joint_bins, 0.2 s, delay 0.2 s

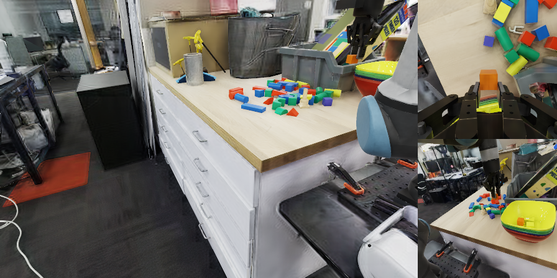R joints -223 -97 111 -104 -90 -114, 405 -191 179, 0 0 -100, 95 -32 0, 23. Camera -101 582 303, 81 -34 -47, -42 -91 -6

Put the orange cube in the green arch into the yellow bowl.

108 138 120 127 128 91 0
